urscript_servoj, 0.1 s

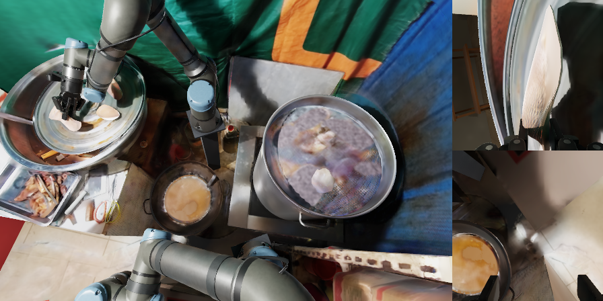R joints 240 -88 127 -130 -92 -146, -428 -242 832, 1 0 -100, -90 -43 -1, 76. L joints 70 -114 -117 -12 140 39, -577 475 899, -55 -60 -58, 45 38 -81, 23. Camera -84 -218 1749, 12 34 -93, 94 -33 0
servoj([4.1915, -1.5300, 2.2209, -2.2699, -1.6000, -2.5452]) # right
rq_move(33) # right
servoj([1.2249, -1.9901, -2.0428, -0.2030, 2.4439, 0.6803]) # left
rq_move(188) # left

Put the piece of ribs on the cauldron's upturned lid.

servoj([1.2117, -1.9790, -2.0490, -0.2567, 2.4207, 0.6407]) # left
rq_move(114) # left
